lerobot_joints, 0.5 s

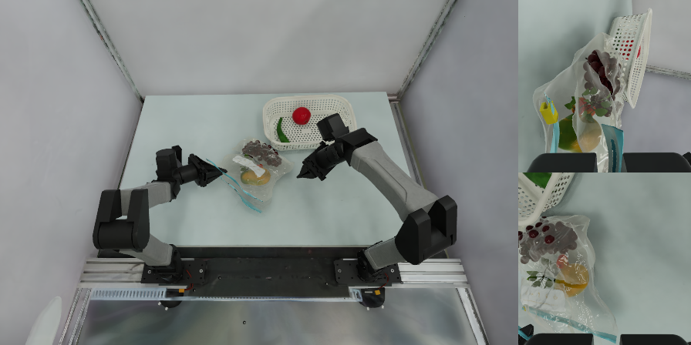R joints 25 83 73 -57 -14 73, 254 -98 182, 25 37 -89, -65 -62 -44, 0. L joints 1 87 31 22 51 -70, 309 152 118, 53 -77 -36, 31 -21 93, 0. Camera -177 1 955, 50 3 -87, 0 -100 -3
{"right_j1.pos": 25.2, "right_j2.pos": 83.1, "right_j3.pos": 72.9, "right_j4.pos": -56.7, "right_j5.pos": -13.6, "right_j6.pos": 72.6, "right_grip.pos": 0, "left_j1.pos": 0.6, "left_j2.pos": 87.3, "left_j3.pos": 30.7, "left_j4.pos": 22.3, "left_j5.pos": 50.6, "left_j6.pos": -70.1, "left_grip.pos": 0}

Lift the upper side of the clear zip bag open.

{"right_j1.pos": 25.2, "right_j2.pos": 83.1, "right_j3.pos": 72.9, "right_j4.pos": -56.7, "right_j5.pos": -13.6, "right_j6.pos": 72.6, "right_grip.pos": 0, "left_j1.pos": -4.6, "left_j2.pos": 86.6, "left_j3.pos": 45.3, "left_j4.pos": 11.7, "left_j5.pos": 46.6, "left_j6.pos": -74.6, "left_grip.pos": 0}
